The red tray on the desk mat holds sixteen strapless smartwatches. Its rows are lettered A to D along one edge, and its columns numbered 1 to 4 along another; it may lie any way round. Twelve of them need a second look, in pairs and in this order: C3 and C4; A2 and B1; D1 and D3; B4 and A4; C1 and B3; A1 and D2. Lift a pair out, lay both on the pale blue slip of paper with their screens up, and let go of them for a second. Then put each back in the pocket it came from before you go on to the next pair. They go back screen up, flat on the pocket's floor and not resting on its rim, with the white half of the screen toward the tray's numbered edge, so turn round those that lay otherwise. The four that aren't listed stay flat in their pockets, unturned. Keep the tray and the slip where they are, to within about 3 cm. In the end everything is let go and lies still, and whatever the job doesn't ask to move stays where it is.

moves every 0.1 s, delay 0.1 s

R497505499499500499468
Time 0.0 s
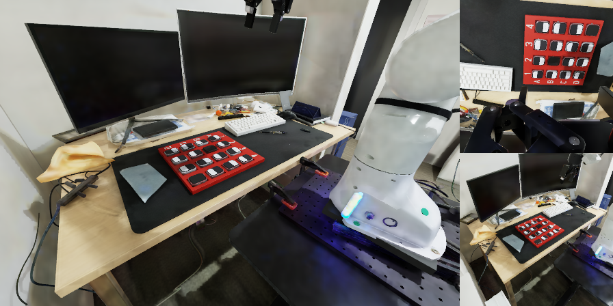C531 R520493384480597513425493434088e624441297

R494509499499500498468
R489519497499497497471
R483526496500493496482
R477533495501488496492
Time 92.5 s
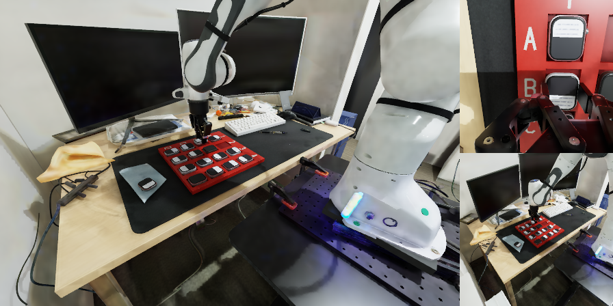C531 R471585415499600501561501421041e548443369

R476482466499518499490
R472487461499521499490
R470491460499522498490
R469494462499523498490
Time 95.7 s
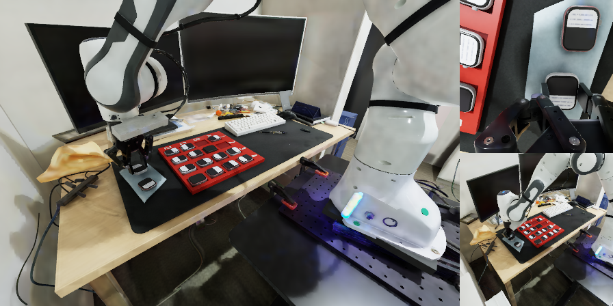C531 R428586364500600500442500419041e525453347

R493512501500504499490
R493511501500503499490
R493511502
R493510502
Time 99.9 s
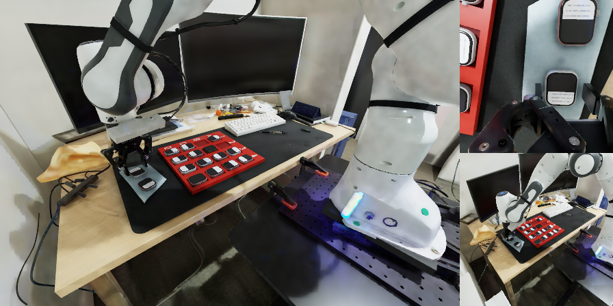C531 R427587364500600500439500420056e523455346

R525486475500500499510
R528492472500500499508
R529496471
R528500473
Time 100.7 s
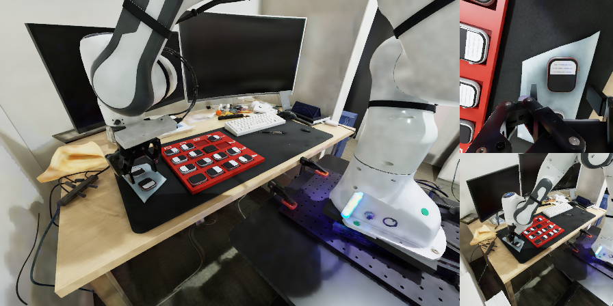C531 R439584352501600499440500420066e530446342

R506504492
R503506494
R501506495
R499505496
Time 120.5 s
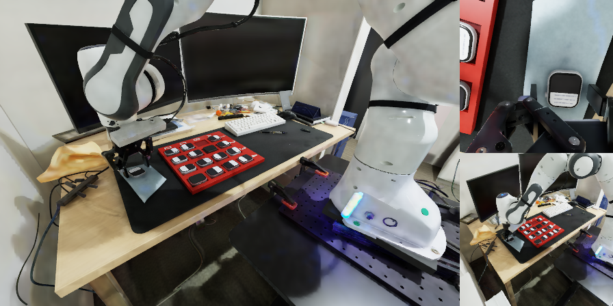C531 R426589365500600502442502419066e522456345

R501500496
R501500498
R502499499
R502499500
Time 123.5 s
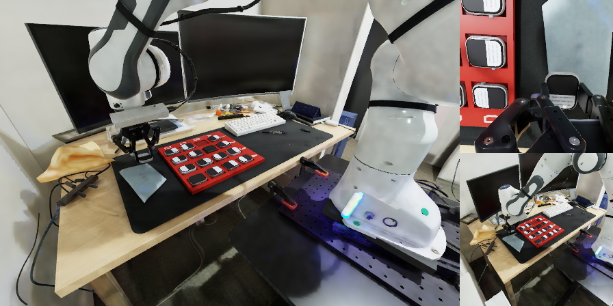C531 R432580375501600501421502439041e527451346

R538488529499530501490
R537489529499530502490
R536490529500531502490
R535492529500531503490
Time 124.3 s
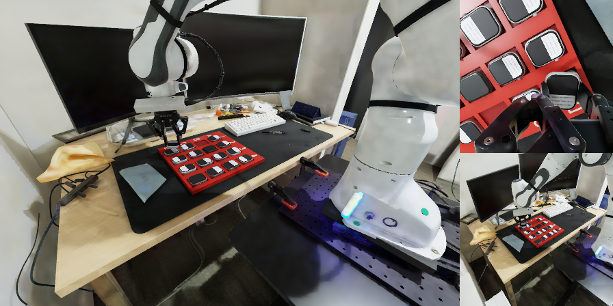C531 R451578393504600499401503489041e534444349

R533497529501530503490
R532498529500531503490
R531500529500531503490
R530501528501530504490
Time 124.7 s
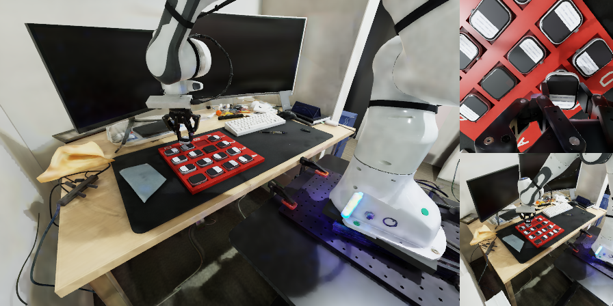C531 R459578402504600499401504512041e536443350

R523501520501523504490
R520502516501522504490
R517502513501522504490
R514501511501520503490
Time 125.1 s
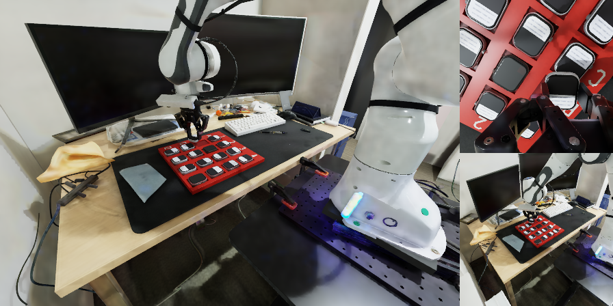C531 R467580410503600499407503537041e538442352

R513502510501522503490
R511503509501523503490
R509504508501521503490
R507506506502522503490
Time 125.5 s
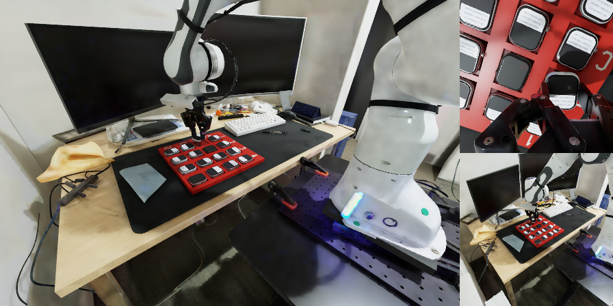C531 R470581412503600498415503553041e538442353

R505508505502524503490
R504509504502521502490
R503509503502519502490
R502509503502519502490
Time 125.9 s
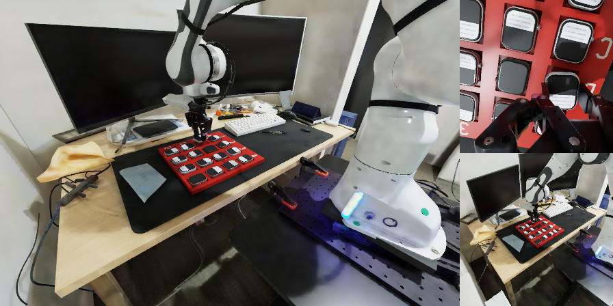C531 R472582413502600498426503568041e537443353

R501508503502516502490
R501507503503513502490
R500505503503510502490
R500504503503507502490
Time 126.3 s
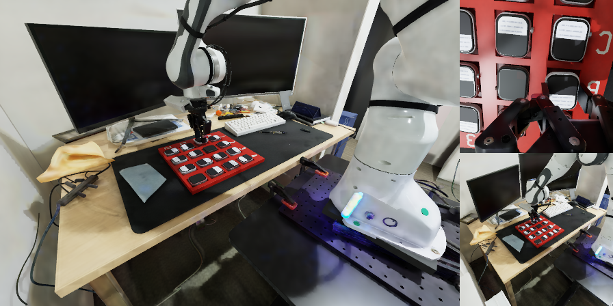C531 R472584413502600498435503576041e536444353

R500503503502506502490
R501503503502505502490
R501502504502505502490
R501502504502504502490
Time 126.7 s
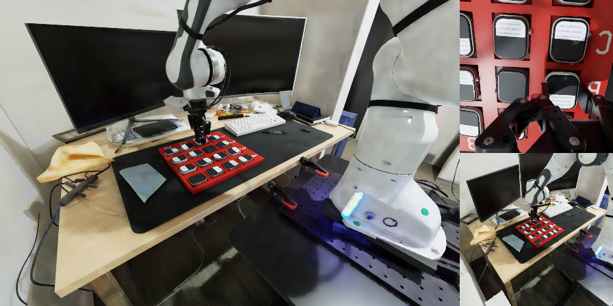C531 R472585413502600498436503577041e536444353

R501502502502503502490
R502501501
R501501499
hold
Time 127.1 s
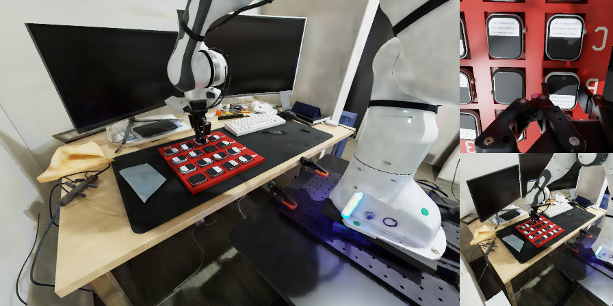C531 R472585414501600500439501579041e536444353

hold
hold
R500498500
hold
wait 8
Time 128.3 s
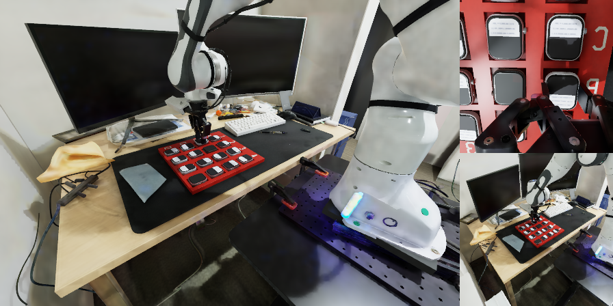C531 R472585414500600500439500579041e536444352

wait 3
R501501499
R501502499
R501503499
R501504499
R500504499
R499505500
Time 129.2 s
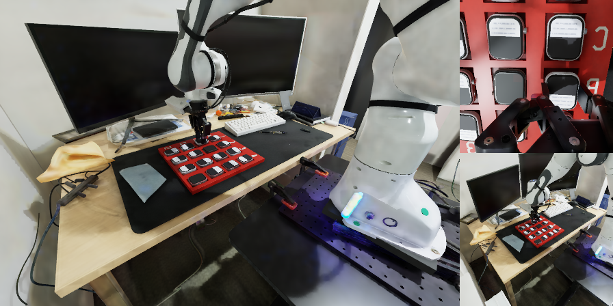C531 R472585414500600500439500579041e536444352

R498505500
R498505500
R498505500
R498506500
R499506500
R499506500
R499506500
R499504501
R498503502
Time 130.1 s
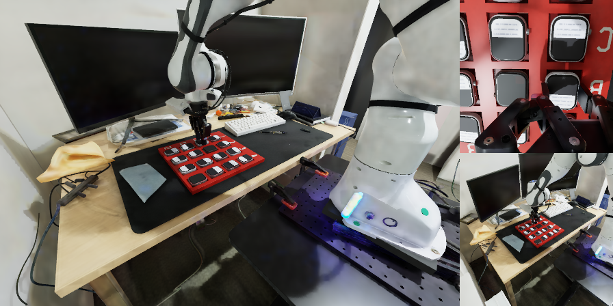C531 R472586413501600499439501579041e535444352

R498502503
R498502503
R498503503
R498502503
R498502503
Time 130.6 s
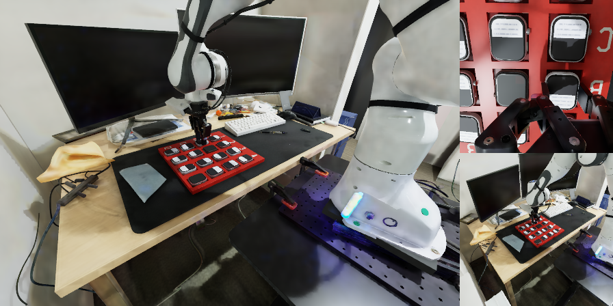C531 R472586413501600499439501579041e535444352

R498501502
R498499502
R498499502
R498499502
R498499502
R498500502
R498500502
R498501502
R499502502
hold
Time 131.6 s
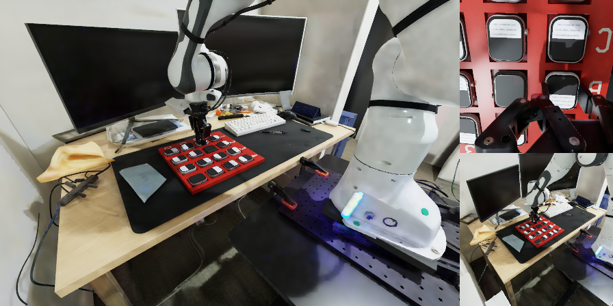C531 R472587413500600500439500579041e535444353

hold
hold
hold
hold
hold
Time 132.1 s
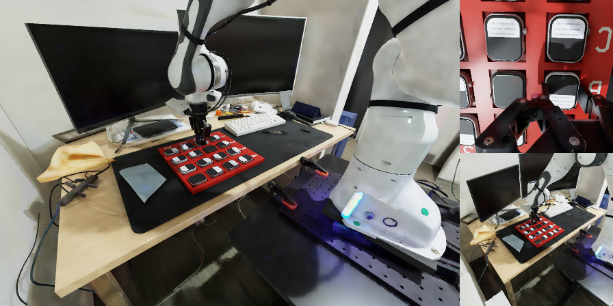C531 R472587414500600500439500579041e535445353

hold
hold
hold
R501500498
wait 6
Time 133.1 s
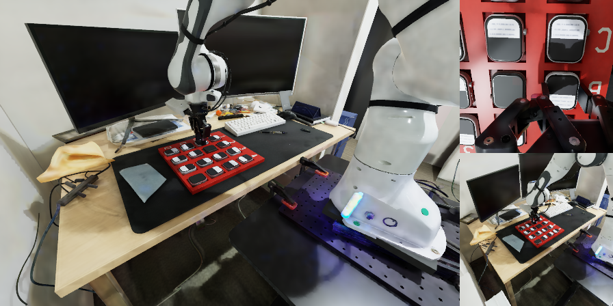C531 R472587414500600500439500579041e535445353

hold
hold
R500499500500500500515
R500499500500500500515
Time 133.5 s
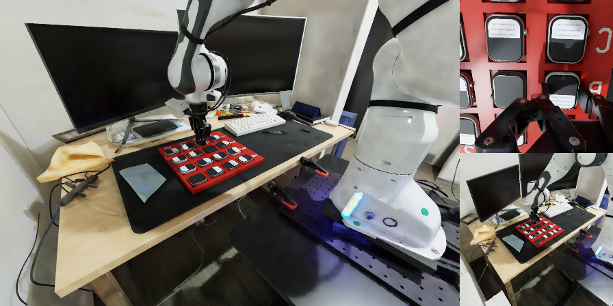C531 R472587414500600500439500579041e535445353

R500499500500500500515
R500499500500500500506
R501500500
hold
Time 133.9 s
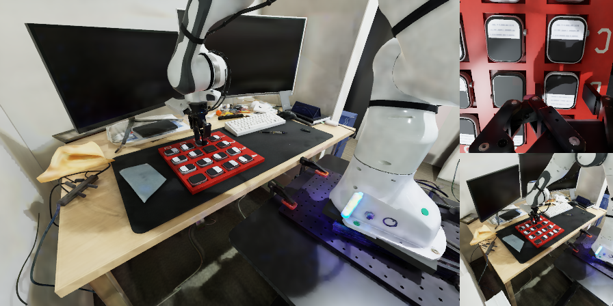C531 R471587414500600500439500579056e535444353

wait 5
R501494500
R501489500
R495481495
R489474490
R481474484
R476478479
R474484476
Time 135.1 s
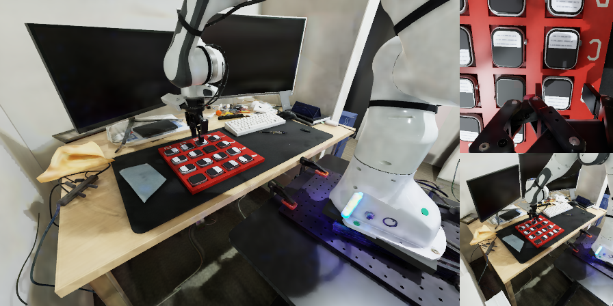C531 R468582411499600498438501578056e536443352

R473490475
R472494476502502499500
R471497477502502499500
R470502477502502498500
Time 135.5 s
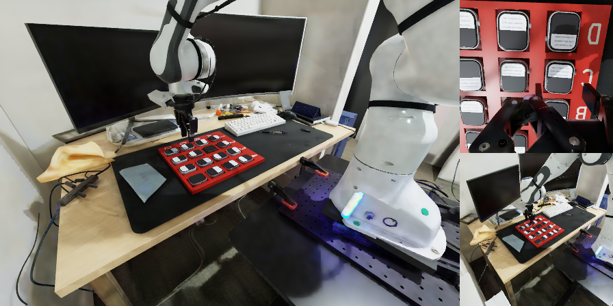C531 R460578404499600498437501578056e536443348

R470506479502502498500
R477508486502502498500
R479510489502502498500
R481511490502502498500
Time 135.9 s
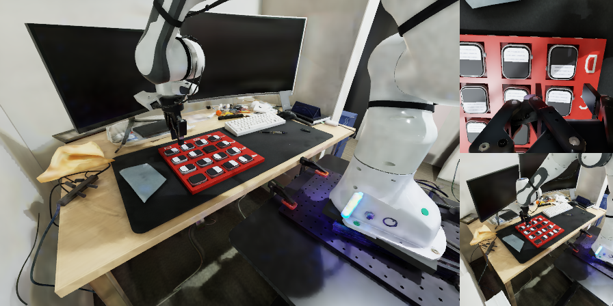C531 R453578398499600498438501578056e534444346

R484510492502502499500
R485512493502502499500
R488513494502502499500
R490512496502502499500
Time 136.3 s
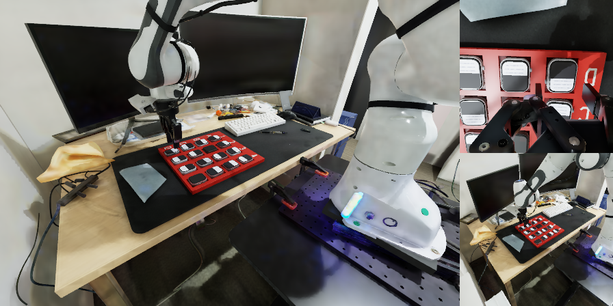C531 R449581395500600498437502578056e531446346

R492513498502502499500
R493513499502502500500
R493511500502502500500
R493511500502502501500
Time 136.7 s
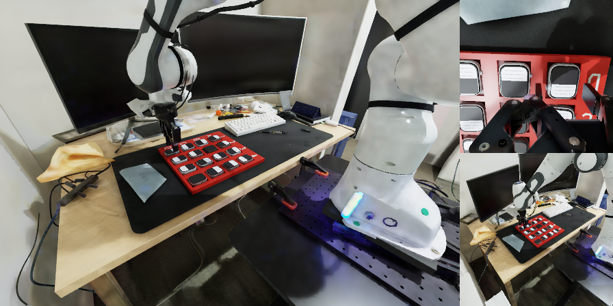C531 R448583394501600498437502578056e529448346

R492510500502502501500
R492509500502502501500
R492509500502502501500
R492508500502502502500
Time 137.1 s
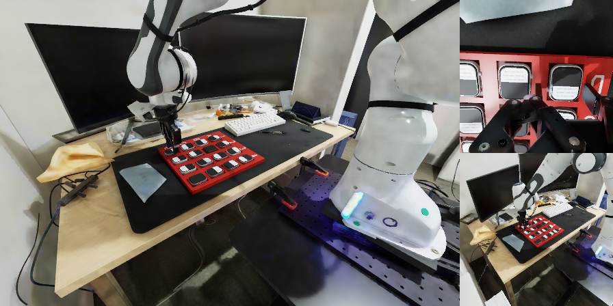C531 R448585394502600498437503578056e528449346

R492507500502503502500
R491506501502503502500
R491505501502503502500
R491505501502502502500
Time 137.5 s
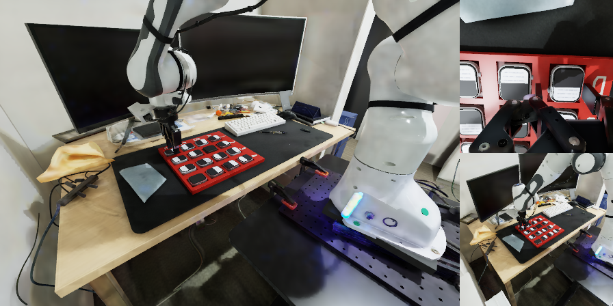C531 R449586394502600498437503578056e528450346

R491505501502502502500
R493505500502502502500
R495504500
R497502500
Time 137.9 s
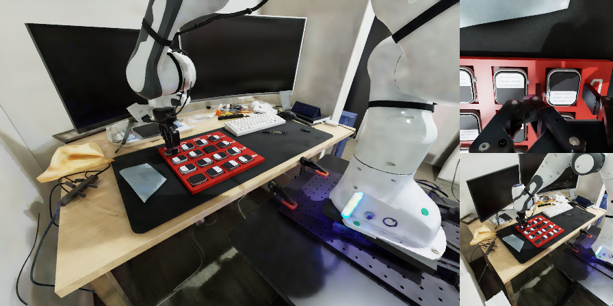C531 R447587394501600499438501579056e527450346

hold
hold
hold
hold
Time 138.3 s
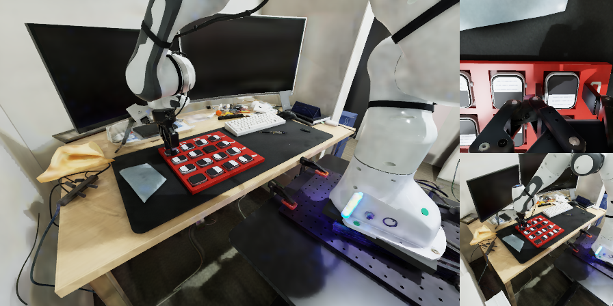C531 R446587394500600500439500579056e526451346

hold
hold
hold
R502499500
R502499500
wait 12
R500499500500500500472
R500499500500500500472
R500499500500500500475
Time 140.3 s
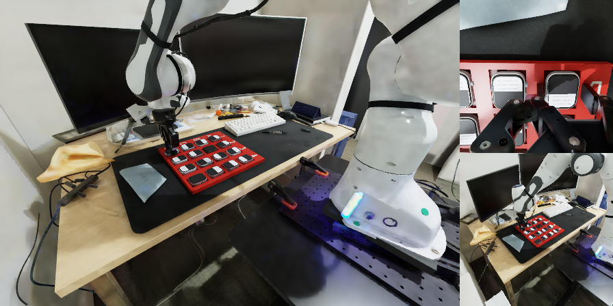C531 R446587394500600500439500579047e526451345

R500499500500500500486
R500499500500500500487
R500499500500500500487
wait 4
R501495500
R501489500
R496483493500499500490
R493478485500498500490
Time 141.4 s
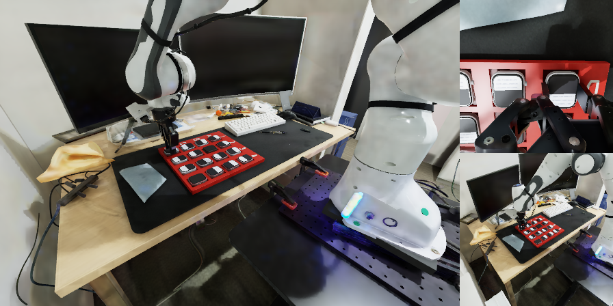C531 R446586394500600500439500579041e527450345

R488480474499496499490
R486483467500495498490
R483489464500494497490
R481494464501494497490
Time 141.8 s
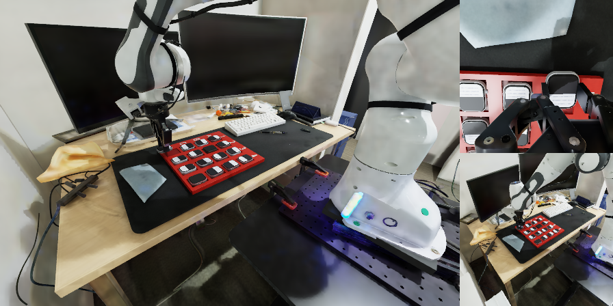C531 R442580389498600499436499577041e529448343

R478499464500494497490
R477502465500495498490
R475506467501495498490
R475510470501495498490
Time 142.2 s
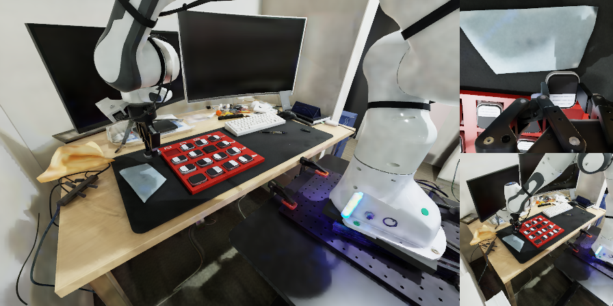C531 R436578375498600499431500573041e528448338

R480512479501496497490
R482515483501496497490
R483517488502496497490
R485516492502496497490
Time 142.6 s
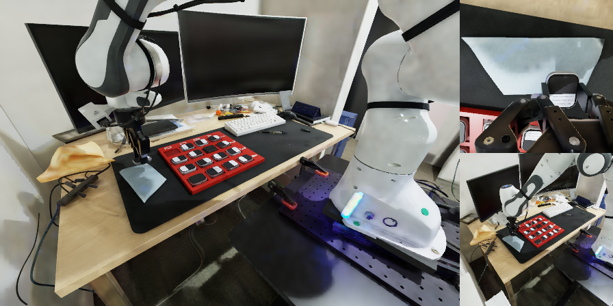C531 R431579367498600499428500569041e526449336

R486517493501496497490
R488518495501496498490
R490516497501496498490
R491516499501495498490
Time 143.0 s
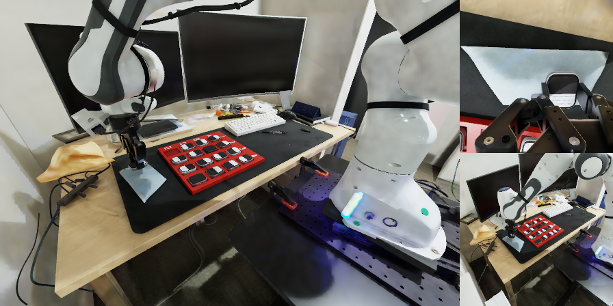C531 R429582364499600499426500567041e524452335

R491516501501494498490
R492515502501494499490
R492515503501494499490
R492514504501494499490
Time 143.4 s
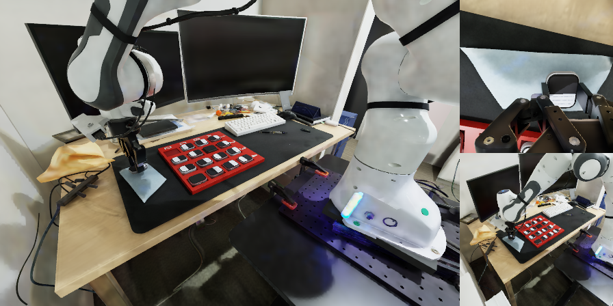C531 R429584363500600499424500565041e523453335

R491513504501494500490
R491513504500495500490
R490512504500495500490
R490511504500496500490
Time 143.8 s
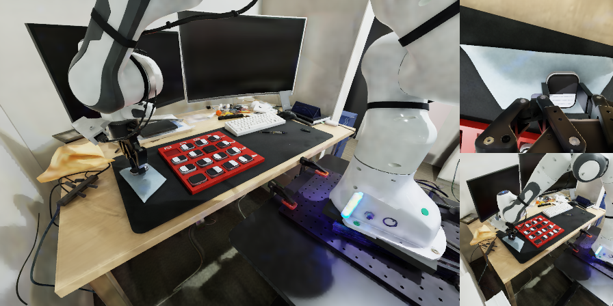C531 R429586363501600499422501563041e523454335

R490510504500497500490
R490510504500497500490
R491510504500497500490
R491509504
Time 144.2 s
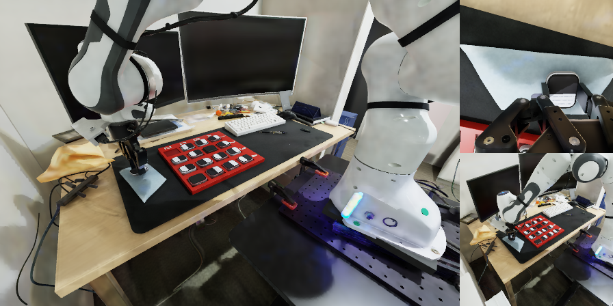C531 R429586363501600499422501562041e522455335

R492508504
R494506504
R497503502
hold
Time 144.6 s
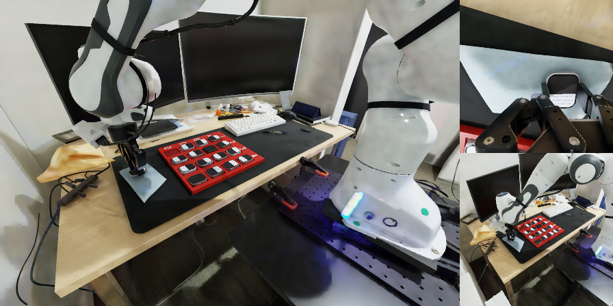C531 R427589364501600499421501561041e521457336

R500499498
R501498498
R502498499
R503499500
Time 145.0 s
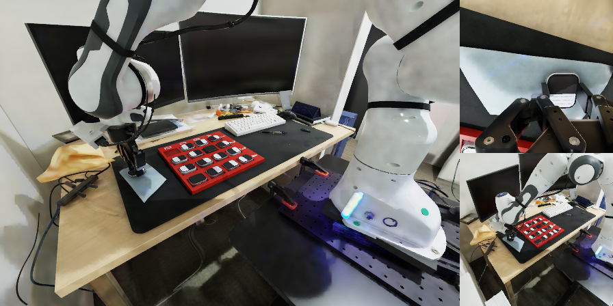C531 R426589364500600499420501560041e520457337

R503499500
R503499500
R503499500
R503499500
R503499500
R503499500
R503499500
R503499500
R502498500
R502498500
R502498500
R502498500
R502498500
R501498499
hold
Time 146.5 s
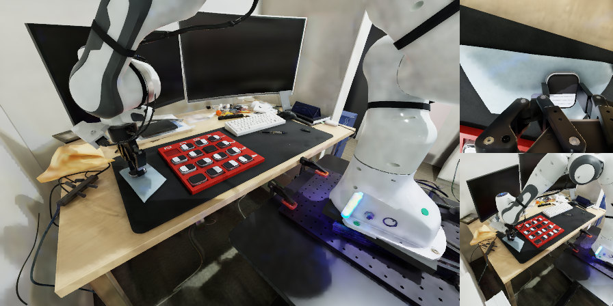C531 R427589364501600499420501561041e520457337

hold
hold
hold
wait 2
R499501500500500500515
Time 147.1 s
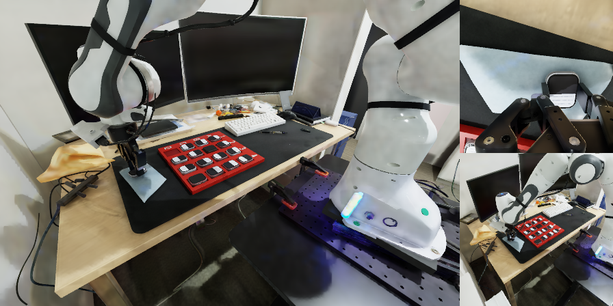C531 R427588364501600499420501560041e521457337

R499501500500500500515
R499501500500500500515
R499501500500500500506
hold
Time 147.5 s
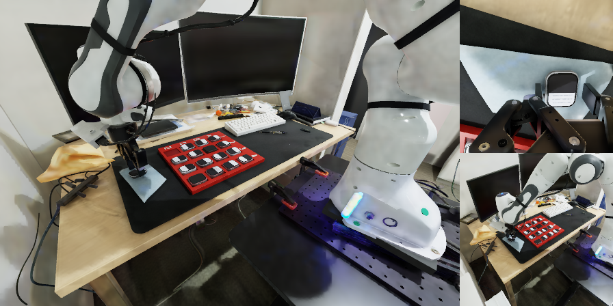C531 R427588364501600499420501560056e521457336

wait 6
R499495500
R499490500
R506481501500501500500
R512472502500502500500
R524471503500504500500
R536473503500505500500
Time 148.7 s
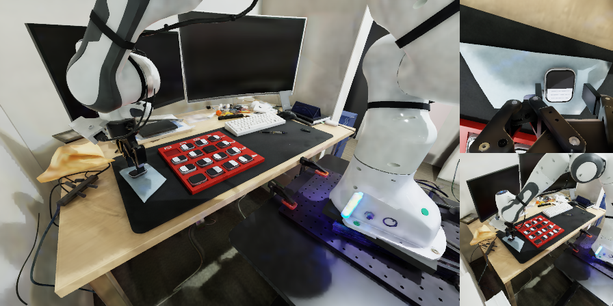C531 R427585365501600499421501561056e522454336

R546479503500506500500
R551484503500506500500
R551488503501506501500
R550491503501507503500
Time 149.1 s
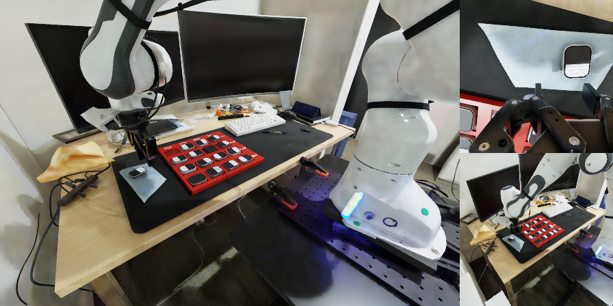C531 R438579366503600499424503564056e529447336

R549494503501507503500
R548496503501507503500
R547498504501506503500
R544500503501506504500
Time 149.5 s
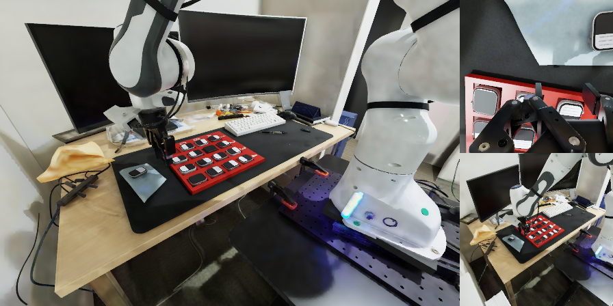C531 R450579366503600498427503568056e535441336

R532499502501505504500
R527501501501505504500
R522502501502505503500
R517502501502504503500
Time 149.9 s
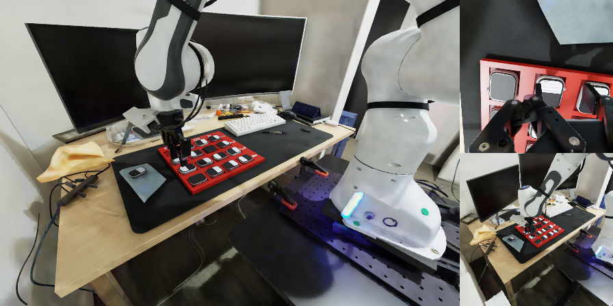C531 R462581367503600498430503572056e541437337

R512505502502505503500
R508506502501505504500
R504505502501505504500
R501505502501505504500
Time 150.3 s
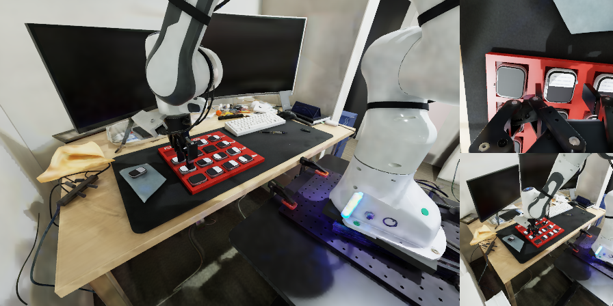C531 R467583367503600499433503574056e542436337

R498506501501506504500
R497506501501505504500
R496507501500505503500
R495508501500505503500
